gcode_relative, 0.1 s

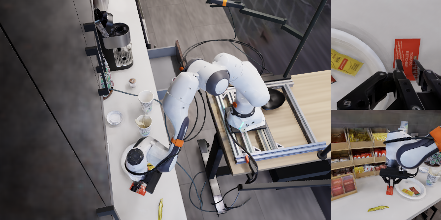R 605 316 57, 2 -2 -100, 56 83 -1, 22. Camera 563 839 1484, -9 -55 -83, -99 16 0

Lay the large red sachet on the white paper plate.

G91 G1 X-0.9 Y0.0 Z-2.0 A0.1 B0.0 C-0.1 S62.3
